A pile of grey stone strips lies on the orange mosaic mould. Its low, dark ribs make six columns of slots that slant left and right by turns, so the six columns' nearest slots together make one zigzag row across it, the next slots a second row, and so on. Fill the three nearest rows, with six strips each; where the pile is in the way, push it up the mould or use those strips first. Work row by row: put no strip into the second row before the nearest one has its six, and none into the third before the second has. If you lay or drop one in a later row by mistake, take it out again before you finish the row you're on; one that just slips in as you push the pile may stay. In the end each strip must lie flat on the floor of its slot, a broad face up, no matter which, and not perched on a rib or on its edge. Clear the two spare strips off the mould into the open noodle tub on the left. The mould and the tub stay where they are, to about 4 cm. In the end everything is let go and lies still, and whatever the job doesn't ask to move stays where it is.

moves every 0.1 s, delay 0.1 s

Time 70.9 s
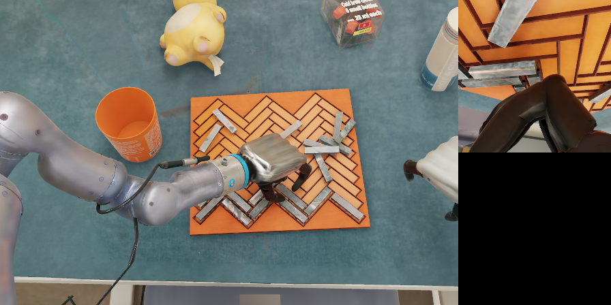C563 R568691324472594480440499580073e612587277 L512707334534582455579501561020e432609314

L505481516498485494500
L507485521497479492500
L508489525497476490500
L509494524496475489500
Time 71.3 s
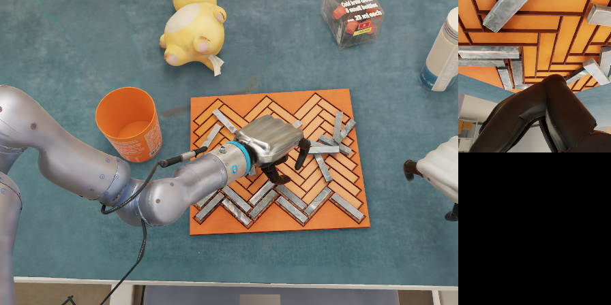C563 R568691324472594480440499580073e612587277 L514700341552577462562496578020e433609314

L508497525495475490500
L507500524496475490500
L508502523496476490500
L505505515497483493500
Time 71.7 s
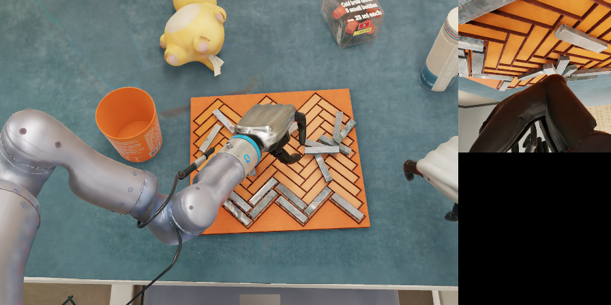C563 R568691324472594480440499580073e612587277 L517699351573566480530495595020e438617312

L504505510498490496500
L502503504499495498500
hold
hold
